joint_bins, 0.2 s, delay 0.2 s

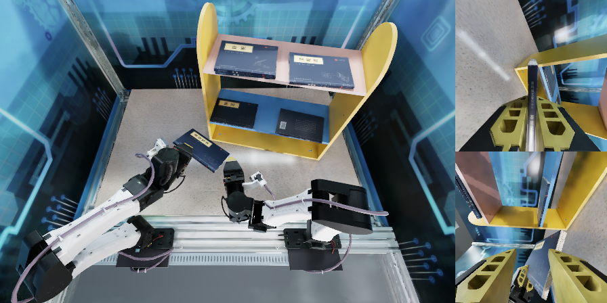R joints 79 93 33 58 73 88, 219 -9 194, 99 10 -2, -1 -8 -100, 44. L joints -40 52 30 -5 -20 -82, 278 147 192, 86 -27 -43, 29 -43 85, 8. Camera -113 1 849, 50 0 -86, 0 -100 -1

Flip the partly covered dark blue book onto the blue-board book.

127 128 128 129 127 128 124 108 160 124 186 95 123 0
